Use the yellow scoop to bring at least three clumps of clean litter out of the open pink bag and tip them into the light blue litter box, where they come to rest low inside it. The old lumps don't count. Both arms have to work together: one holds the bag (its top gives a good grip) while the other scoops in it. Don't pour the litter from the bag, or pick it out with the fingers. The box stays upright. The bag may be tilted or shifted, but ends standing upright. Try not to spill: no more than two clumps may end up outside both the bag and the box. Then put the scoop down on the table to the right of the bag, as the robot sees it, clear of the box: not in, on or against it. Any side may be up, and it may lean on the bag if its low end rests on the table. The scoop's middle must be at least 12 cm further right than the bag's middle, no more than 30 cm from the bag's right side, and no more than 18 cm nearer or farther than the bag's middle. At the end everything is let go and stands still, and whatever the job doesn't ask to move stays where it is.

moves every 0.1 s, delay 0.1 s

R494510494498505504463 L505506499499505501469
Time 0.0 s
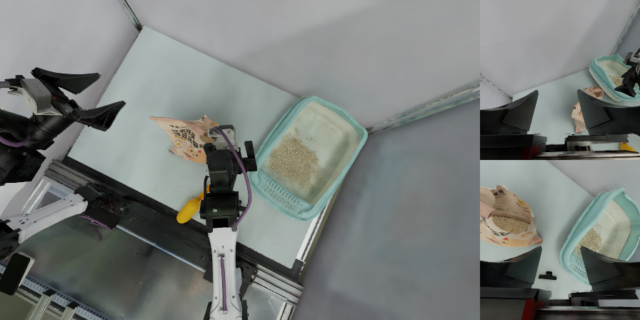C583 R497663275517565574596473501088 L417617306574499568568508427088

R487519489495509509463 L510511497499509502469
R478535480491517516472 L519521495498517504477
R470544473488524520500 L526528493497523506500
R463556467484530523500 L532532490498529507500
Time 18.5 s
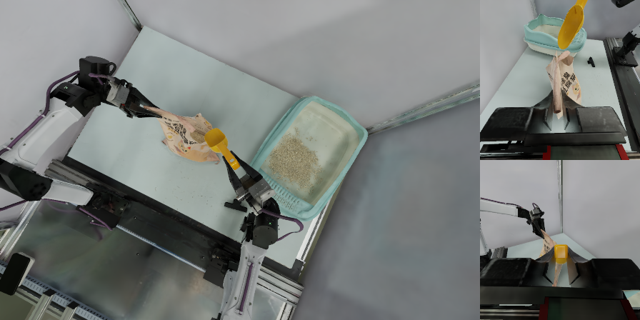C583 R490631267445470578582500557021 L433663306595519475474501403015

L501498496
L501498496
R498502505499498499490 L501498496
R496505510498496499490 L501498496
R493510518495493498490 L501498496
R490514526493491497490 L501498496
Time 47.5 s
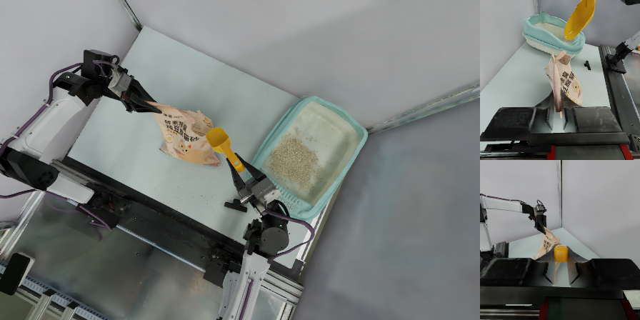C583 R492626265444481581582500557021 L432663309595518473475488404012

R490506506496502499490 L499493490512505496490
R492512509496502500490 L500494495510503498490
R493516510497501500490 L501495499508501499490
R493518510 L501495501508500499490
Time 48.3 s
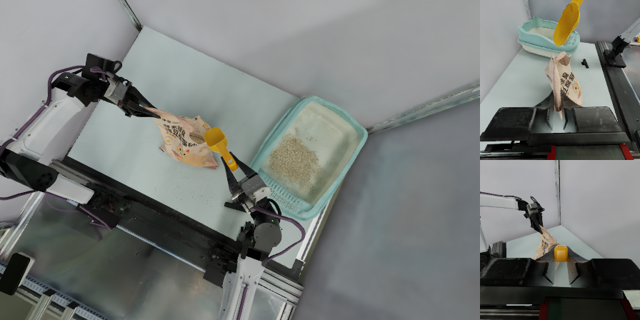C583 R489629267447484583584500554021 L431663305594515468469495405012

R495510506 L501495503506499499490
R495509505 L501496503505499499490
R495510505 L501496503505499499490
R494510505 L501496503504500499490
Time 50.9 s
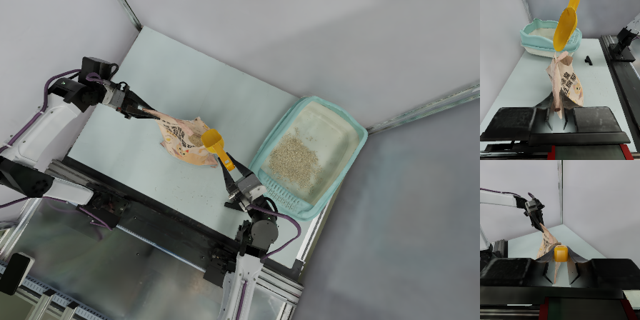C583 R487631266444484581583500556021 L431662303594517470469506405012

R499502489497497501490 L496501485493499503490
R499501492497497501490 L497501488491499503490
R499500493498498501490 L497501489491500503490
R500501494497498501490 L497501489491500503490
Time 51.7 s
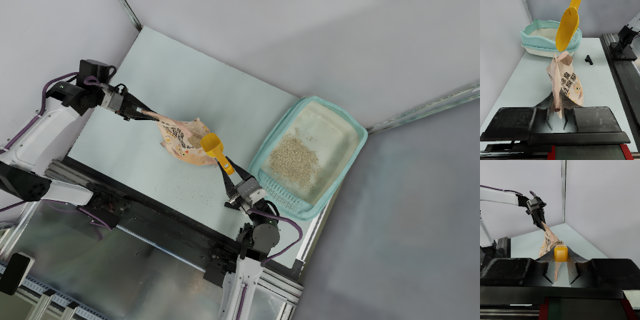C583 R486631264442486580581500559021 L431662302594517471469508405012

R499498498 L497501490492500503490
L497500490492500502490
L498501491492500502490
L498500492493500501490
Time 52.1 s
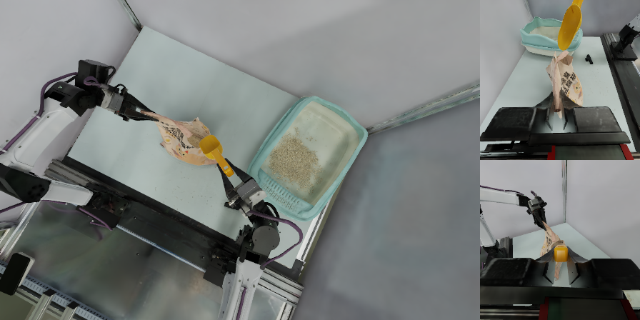C583 R486631263442486580581501559021 L430662302594519472470507405012

L499500494493501500490
L500500494494501499490
L501500495495502499490
L501500495496502499490
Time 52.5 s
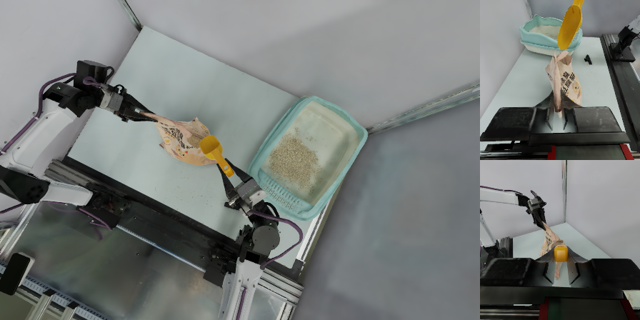C583 R486631263442486580581501559021 L429662301594519472471504404011

L501500495497502499490
L502500496497502499490
L502500496498502499490
L502500497498502499490
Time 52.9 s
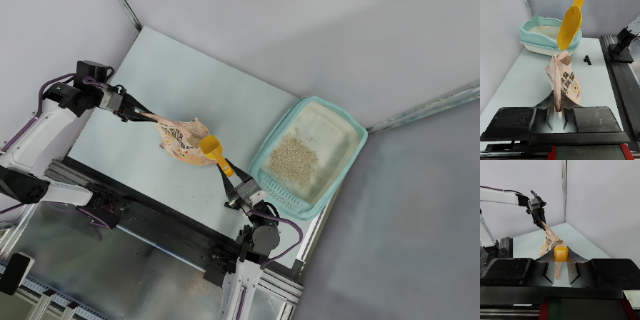C583 R486631263442487580581501559021 L429662301594519472471503404011

L502500497
R501498500 L502500498
R500498500 L502500499
R500498500 L502500501
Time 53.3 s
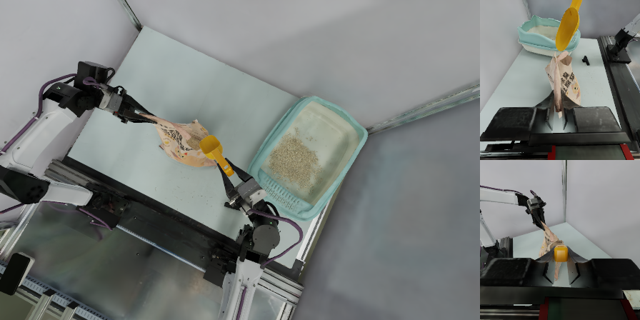C583 R486632263442487580581502559021 L429662300594518471470502405011

R500498500 L502500502
R500498500 L502500502
L501500502
L501500502
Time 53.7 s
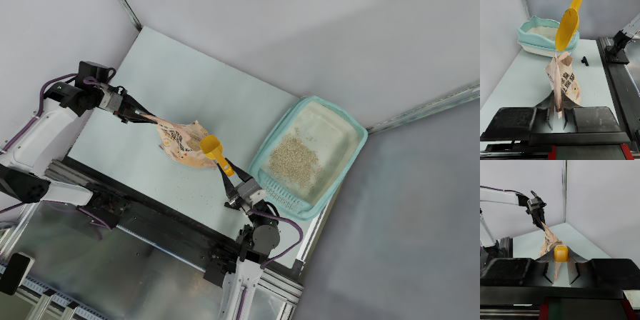C583 R486631263442487580581501559021 L429662300594518470469501405011

L501500502
L501500502
L501500502
R497503503500499500490 L501500502
R494507506499498499490
R489514511497496498490 L500500502
R485519515496495497490
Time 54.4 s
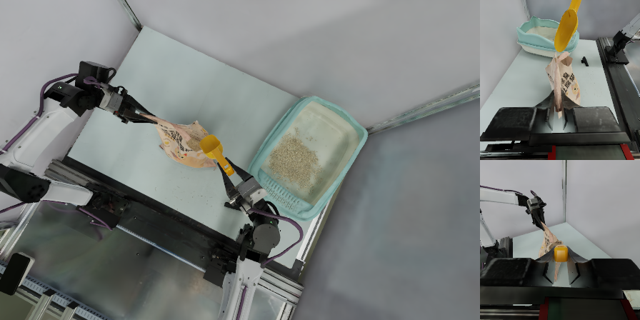C583 R486632264442487580581502559021 L429662300594517470469501405011

R483523517494491494490
R485527518492489492490
R488528517490487490490
R487531514489484490490
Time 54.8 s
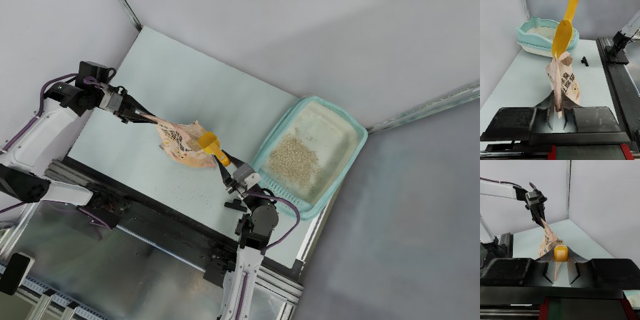C583 R484636270437493577577501563021 L429662300594517470469501405011

R485532510488483489490
R484533508488482489490
R484538508486485493490
R485546510483488496490
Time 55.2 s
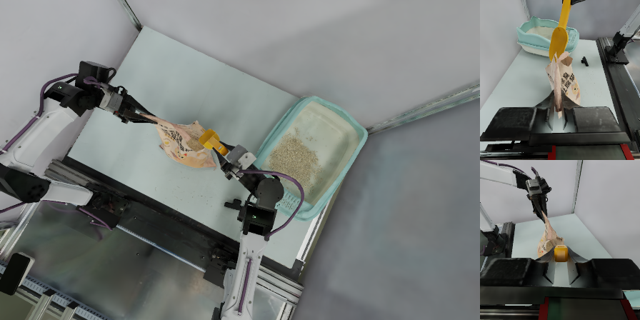C583 R481638276427503568568497573021 L429662300594517470469501405011

R488553512479494505490
R492556514475499511490
R494552514472505515490
R495545513470509516490
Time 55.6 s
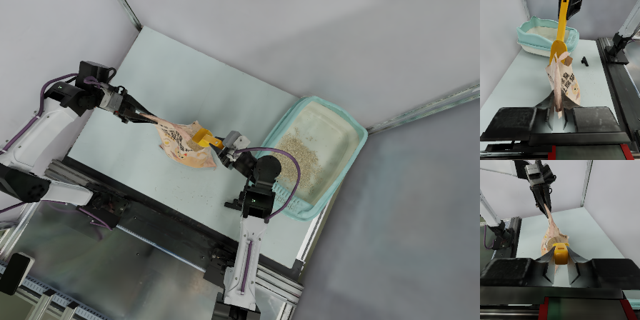C583 R478646281422509562562507578022 L430662300594517470469501405011

R494543513465513514490
R492544513461514512490
R492541512459516508490
R492535509459517505490
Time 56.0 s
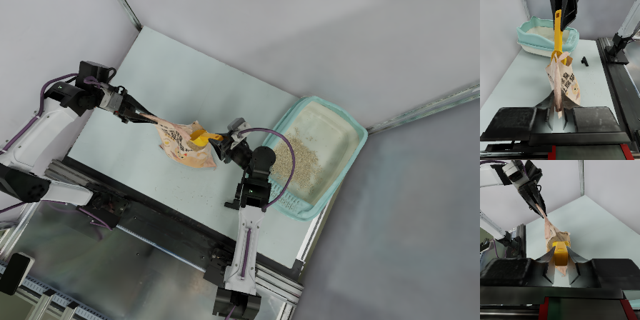C583 R476654286427516566567533566021 L430662300594517470469501405011

R491528506462518502490
R492527503462519500490
R492530500464519499490
R491532496465518499490
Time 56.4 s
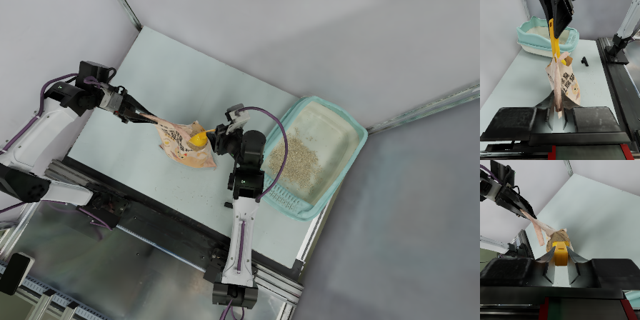C583 R474658291438536570576550541021 L430662300594517470469501405011

R491531492468517498490
R491527490471517498490
R491522490476515498490
R492519490479512499490
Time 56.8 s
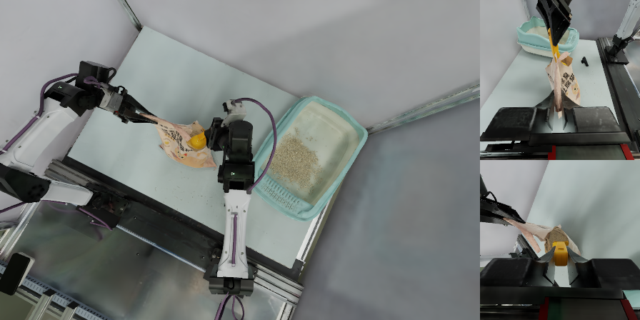C583 R472664292451555568582555515021 L430662300594517470469501405011

R494515490485508500490
R496513491489505500490
R496511491492502501490
R494508492494500501490
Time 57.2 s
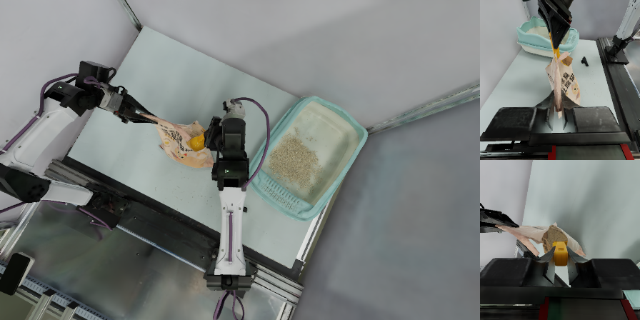C583 R472666291459563566584554501021 L430662300594517470469501405011

R493507492495499502490
R492506492495498502490
R492506493495498502490
R492506493496498502490
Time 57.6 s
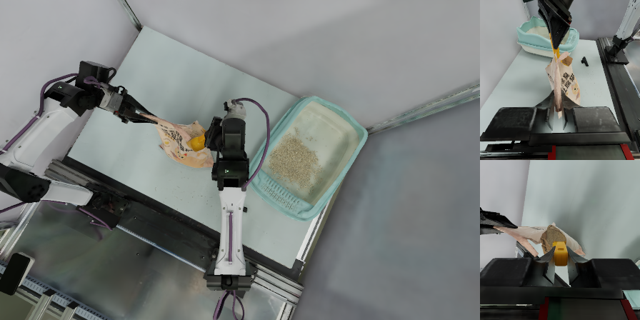C583 R473666291460564566584554499021 L430662300594517470469501405011

R492506493496498502490
R494505493496498501490
R495504493497498502490
R495504494497498502490
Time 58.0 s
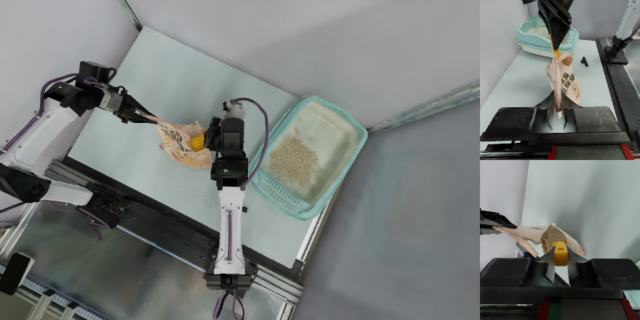C583 R472667291460564565584554499021 L430662300594517470469500405011

R496503494497498501490
R496503495498498501490
R496503495498498501490 L500500502
R497502496 L500500503
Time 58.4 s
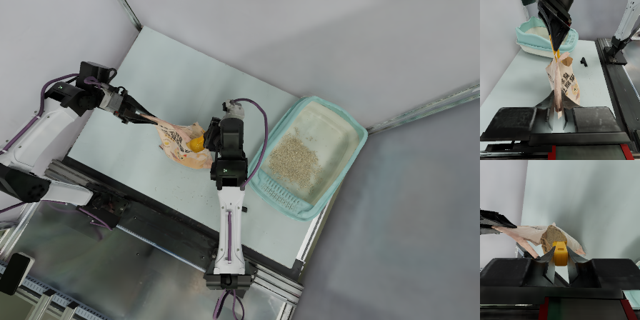C583 R471667290460565564584554498022 L430662299594517469469500405011

R498502497 L500500503
R498501497 L500500503
R498501498 L500500503
R498501498 L500500503
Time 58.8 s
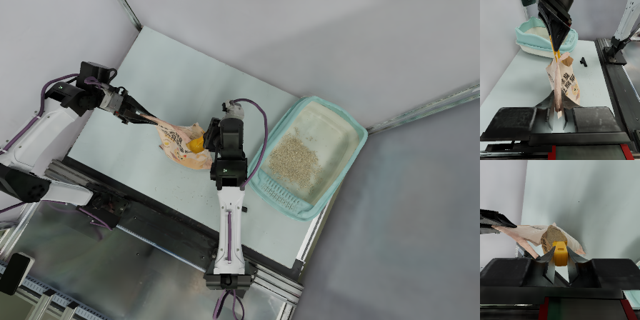C583 R471667290459566564584554498022 L430662299594517469469499405011

L500500503
L500500502
L500500502
L501500502
R496500498501501499490 L501500502
R493500497502503498490 L501500502
R488500496503506495490 L500500502
R487493497507510492490 L500500502
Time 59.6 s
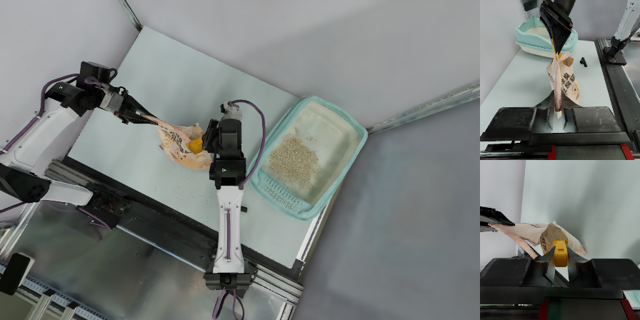C583 R469670289458567562584555498022 L430662299594517469469499405011

R493489498510514490490
R499492498511517491490
R507494501511519492490
R511495503510520494490
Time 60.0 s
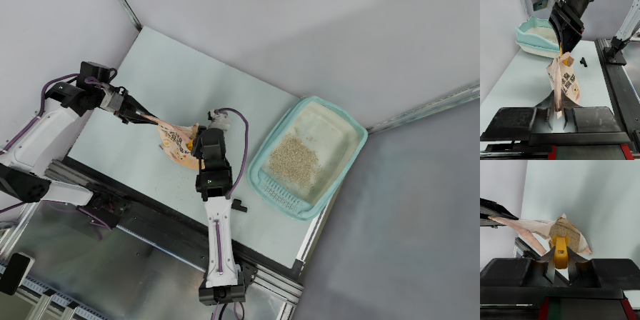C583 R462669284463565566586551497022 L430662299594517469469499405011

R511495505510520494490
R511496507509519495490
R511496508508518495490
R511496510508516495490
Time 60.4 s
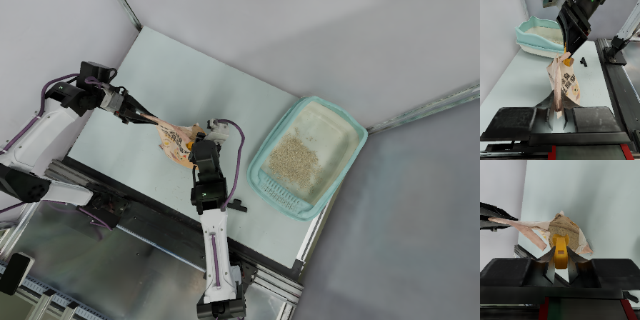C583 R462669281472563573586550490021 L430662299594517469469499405011

R512496511507514495490
R512496512507512495490
R513496513506510496490
R513496513506510496490
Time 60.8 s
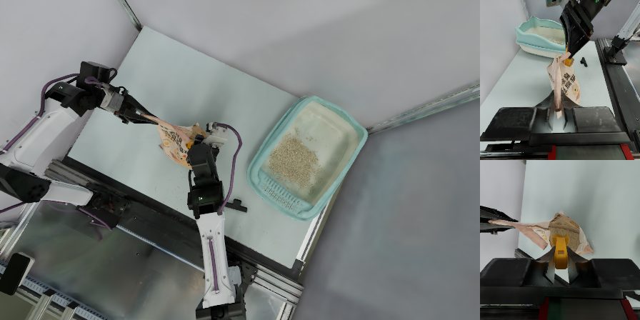C583 R461669281476562575586550487021 L430662299594517469469499405011

R514496512506509496490
R514495512506509495490
R514495511505507495490
R515495510505507495490
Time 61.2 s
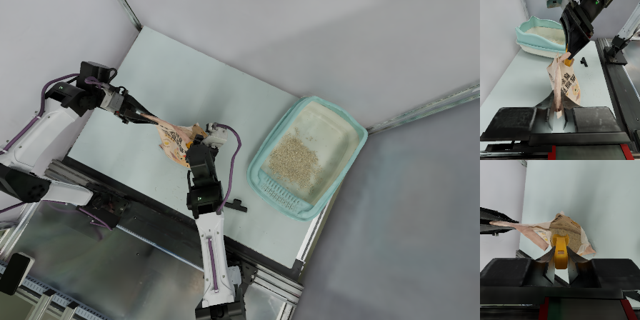C583 R460669281476561576585551486021 L430662299594517469469500405011

R515495509504506495490
R514495509504506496490
R513495507503505496490
R510496505503503497490
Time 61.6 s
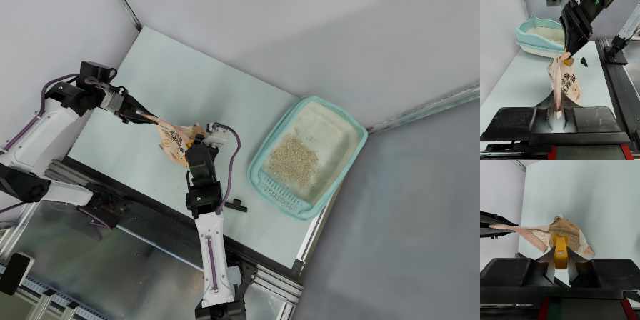C583 R462669282480560578586549484021 L430662299594517469469500405011

R506496504502502498490
R504496502
R504497502
R503497502
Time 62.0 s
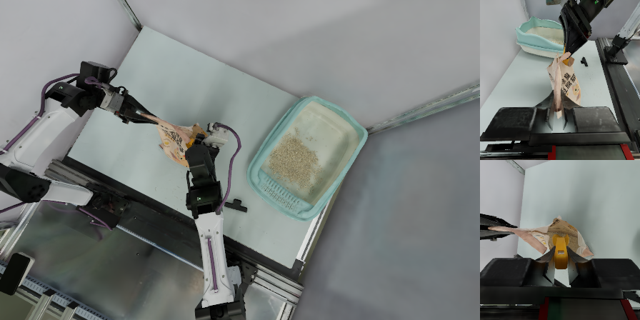C583 R462669283482560578586548483021 L430662299594517469469501405011

R503497502
R503497502
R503497502
R503497502
R503497502
R503497502
R503497502
R503497502
R503497502
R502497502
R502497502
R502497501
R502498501
R502498501
R501498501
hold
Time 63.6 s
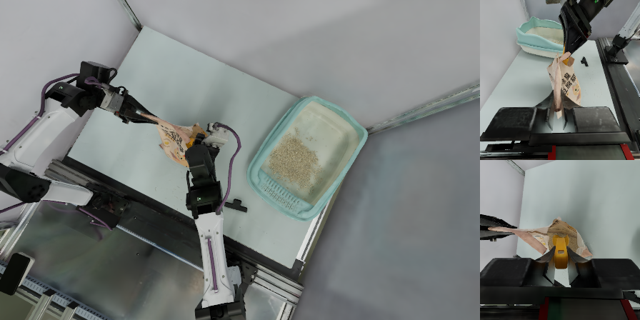C583 R463669283483559579586548483021 L430662299594517469469501405011

hold
hold
hold
hold
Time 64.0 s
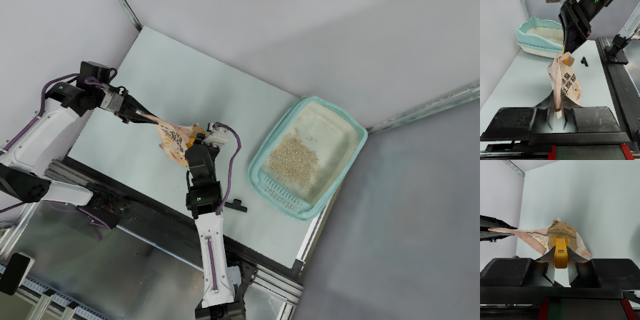C583 R463668283484559579586547483021 L430662299594517469469501405011

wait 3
R499501499
R498503499
R498505498
R498506497500500501490
R499507497500502501490
R499507496501504502490
R499507496501506502490
R499507496501507502490
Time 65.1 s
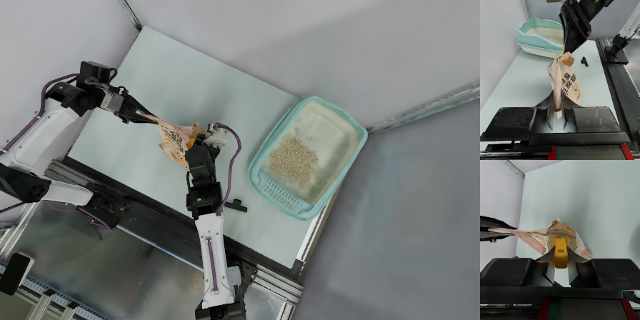C583 R464668283485558580586547482021 L430662299594517469469501405011

R498507497500508502490
R498508497500508503490
R499508497500508503490
R499508496500509503490
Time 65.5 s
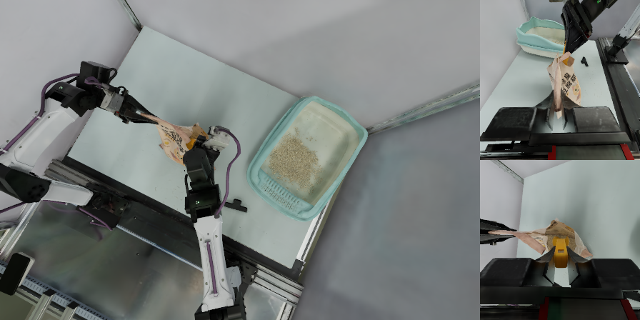C583 R464668283489558581585548478021 L430662299594517469469501405011

R499508496500509503490
R499508496501509503490
R499509496501509503490
R498509497501508503490
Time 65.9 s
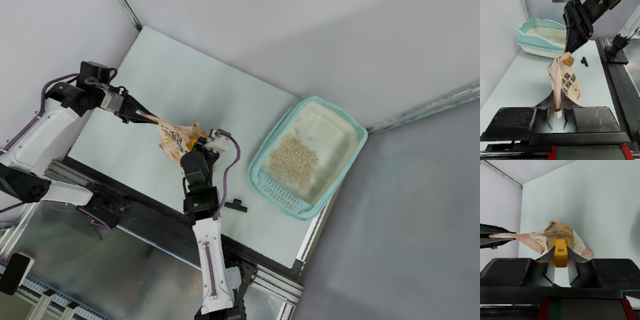C583 R464668282494556582583549473021 L430662299594517469469501405011

R498509498501507504490
R498509499502507505490
R502506498503505508490
R504502498504504510490
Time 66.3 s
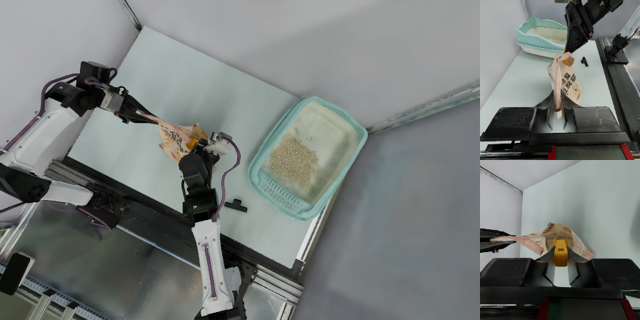C583 R465669282497555584581551470022 L430662299594517469469501405011

R506500498506501512490
R507498499507499513490
R504496499508496513490
R498496500508494512490
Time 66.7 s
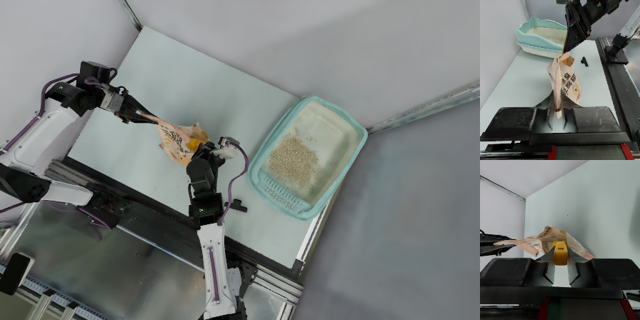C583 R470668282498549587576557469022 L430662299594517469469501405011

R492498499505494510490
R489499498503494509490
R487500497502494508490
R486500497501494508490
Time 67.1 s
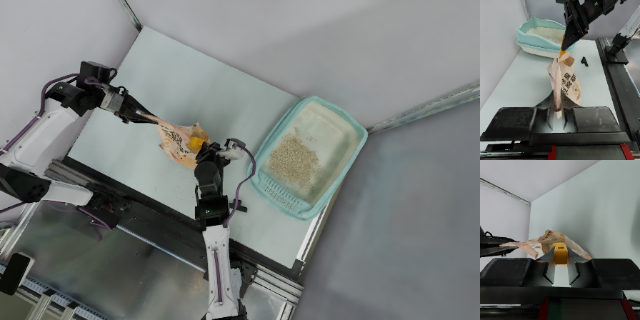C583 R472668282497546589575560471021 L430662299594517469469501405011

R486500497501494507490
R486501497501494507490
R486500497501494507490
R487500497500495506490
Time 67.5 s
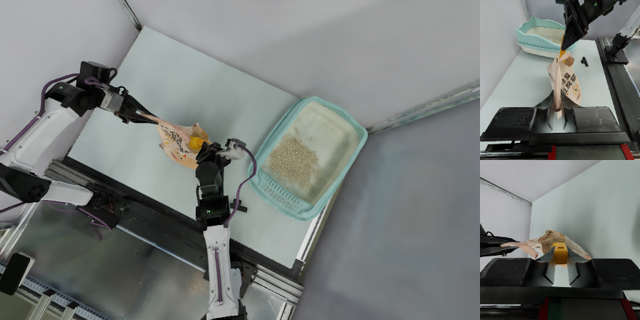C583 R472668282496545589574561473021 L430662299594517469469501405011

R488499497500495505490
R490500497499496504490
R492501496499497502490
R495502497
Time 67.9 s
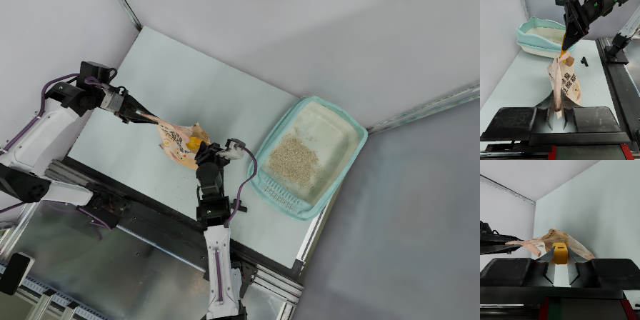C583 R470667282492544590572565475021 L430662299594517469469501405011

R497503497
R498503498
R500503498
R501503499
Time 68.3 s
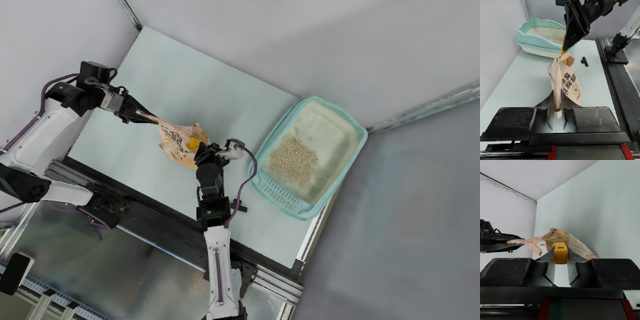C583 R470667282490543590571566476021 L430662299594517469469501405011

R501503499
R501503499
R501503499
R501503499
